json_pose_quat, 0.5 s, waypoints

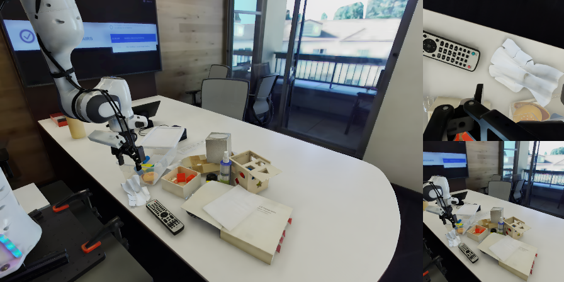R 398 115 178, -1 0 -100, -23 97 0, 88. Camera 38 -600 645, 69 58 -43, 64 -77 -1
{"arm": {"position": [0.398, 0.115, 0.178], "rotation": [0.004, 0.116, -0.993, 0.000], "gripper": 0.088}}

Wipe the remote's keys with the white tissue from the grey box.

{"arm": {"position": [0.401, 0.115, 0.177], "rotation": [0.001, 0.114, -0.993, 0.001]}}
